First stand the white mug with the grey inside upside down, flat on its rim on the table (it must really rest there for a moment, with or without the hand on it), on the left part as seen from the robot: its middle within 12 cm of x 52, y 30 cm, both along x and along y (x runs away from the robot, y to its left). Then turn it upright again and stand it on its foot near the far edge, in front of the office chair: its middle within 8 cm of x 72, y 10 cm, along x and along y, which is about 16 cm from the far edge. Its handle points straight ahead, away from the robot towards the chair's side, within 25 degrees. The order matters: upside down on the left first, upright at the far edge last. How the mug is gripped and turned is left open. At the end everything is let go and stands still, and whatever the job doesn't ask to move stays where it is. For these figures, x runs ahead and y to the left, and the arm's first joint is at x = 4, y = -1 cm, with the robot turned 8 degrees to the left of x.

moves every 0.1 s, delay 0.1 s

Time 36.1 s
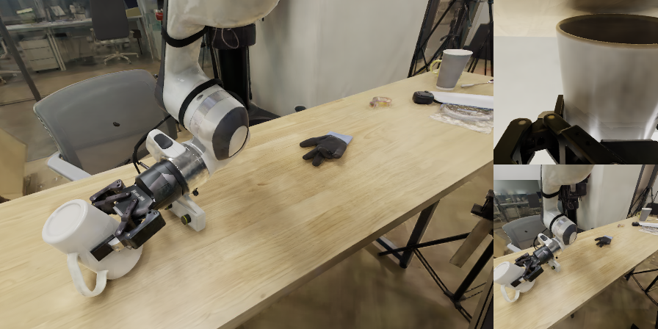C533 R433575318431514429572500430076e520468310

R511513512505500496490
R510513511505500496490
R509513511505500496490
R507512509504500496490e505499504
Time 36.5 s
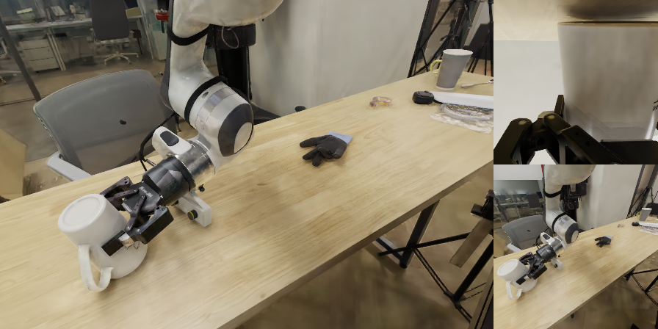C533 R436577321431517429572500430076e521468311

R506512508504500496490e505499504
R506512508504501496490
R504511507503501496490
R501509504503501497490
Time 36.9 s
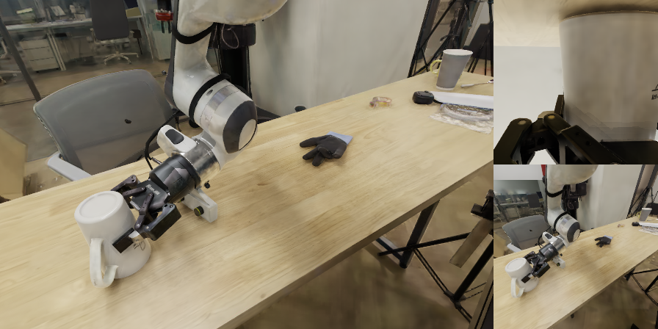C533 R438578323432519429572500431076e522468312

R500508503503501498490
R499508502503501498490
R499508502503501498490
R499508502503501498490
R499508502503501498490
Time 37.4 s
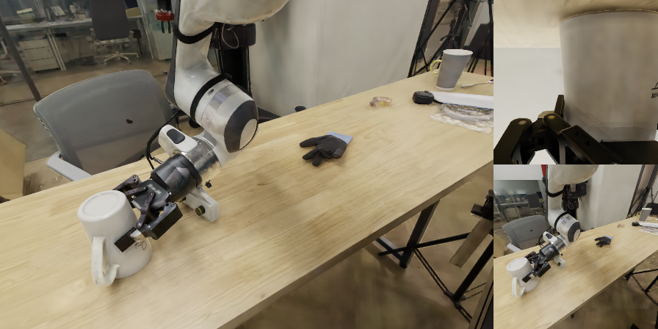C533 R438578323432519429572499431076e523468312

R499508502503501498490
R499508502503501498490
R499508502503501498490
R499508502503501498490
R499508502503501498490
R499508502503501498490
R499508502503501498490
R499508502503501498490
R499508502503501498490
R499508502503501498490
R499508502503501498490
R499508502503501498490
R499508502503501498490
R499508502503501498490
R499505501503501499490
R500502500502501499490
R499491503501504499490
R499481506500507498490
R498473512499513497490
R497466517497520496490
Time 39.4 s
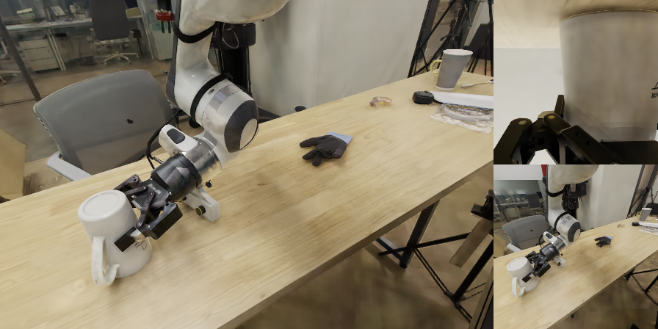C533 R438578324431520431570499429076e523466313

R495457524495525496490
R495449527493527497490e516435507
R493442533492527499490e519436507
R493439538492527499490
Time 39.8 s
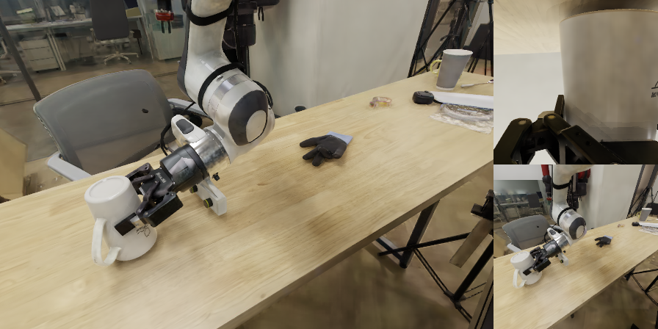C533 R438574334418523448552494415076e525457314

R493445542493527500490
R494452543493526500490
R495462528494519501490
R496469512474517493490
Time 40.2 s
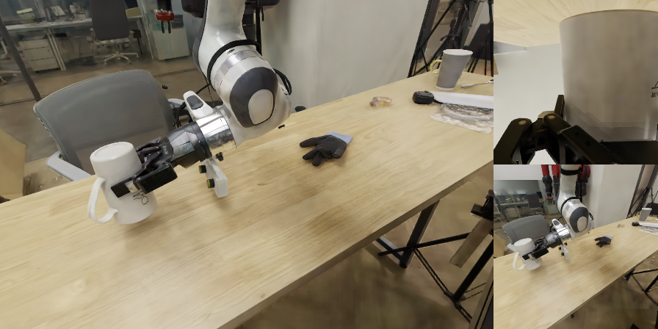C533 R437566348408523467531489406076e529449316

R495473502453517486490
R495475498440519482490
R494474498452516487490
R495473498448516486490
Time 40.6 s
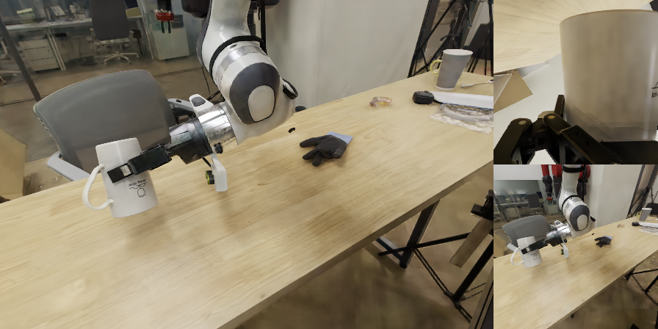C533 R437566348408524469512443419076e530448316

R496472499444517485490
R497473499454515488490
R497473499450516486490
R497473499445516484490
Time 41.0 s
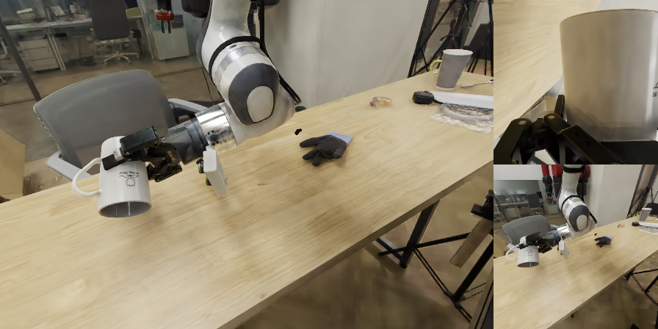C533 R437566348408523470492410456076e531448317

R497473498455514488490
R497472498450515486490
R497473497445516484490
R497473497455513488490
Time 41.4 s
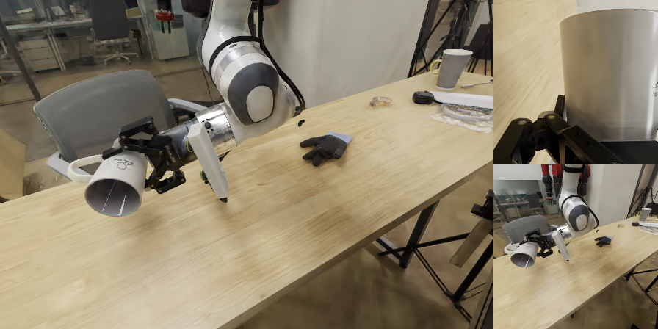C533 R437566349407523470473404510076e531447317

R497473497450514486490
R498473496445515485490
R498473496454512488490
R498473496450513486490
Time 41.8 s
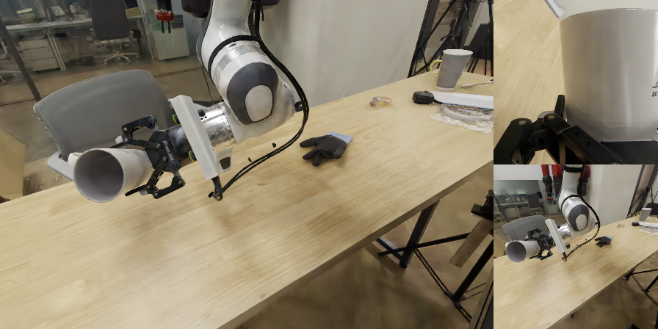C533 R436566349407523471464427559076e532447317

R498474495445514484490
R498475495455511487490
R498474495450512486490e511480502
R498477509463516492490e513483503
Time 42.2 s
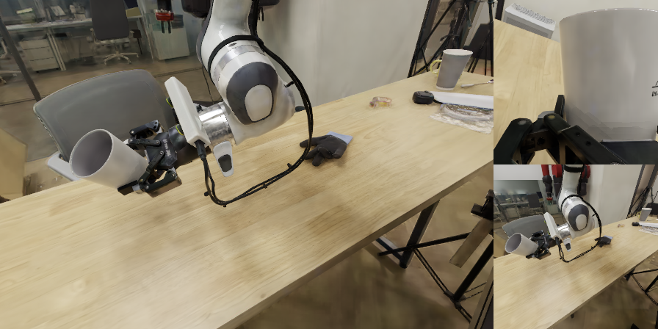C533 R436566349407523471465470589076e533447318

R497480524475520496490
R497486533486523500490
R496491536491524502490
R495496529492525503490
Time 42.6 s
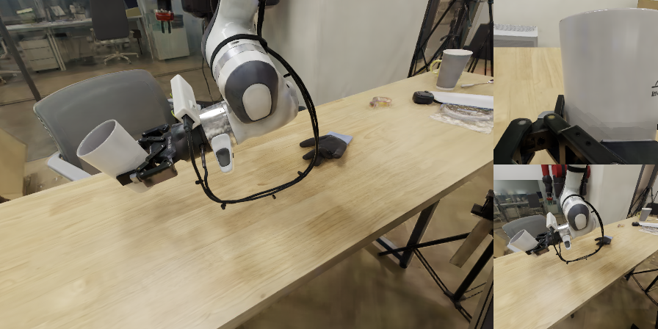C533 R437566358404523486483491598076e535448319

R493499522492525504490
R493501514493524504490
R494501508495524504490
R498504503497517503490
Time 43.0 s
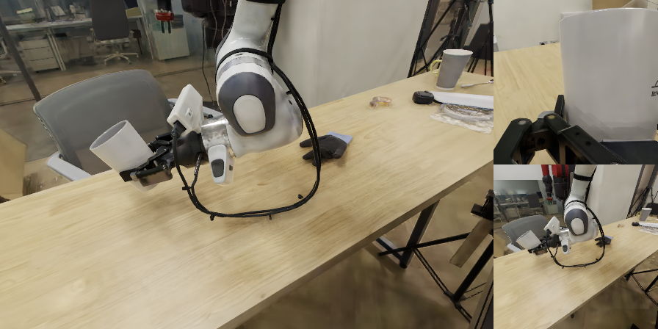C533 R436572364403522507507499600076e536451320

R501508500499511503490
R502508501500506503490
R502506504501505503490
R499502506501504504490
